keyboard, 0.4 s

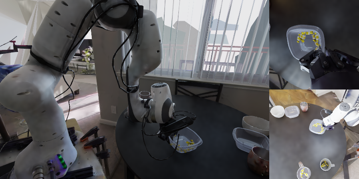R 195 543 589, 25 97 7, -92 26 -30, 17. Camera 611, 0 38 92, 100 -1 0

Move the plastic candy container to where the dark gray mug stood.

> d24 f1 s51 x17
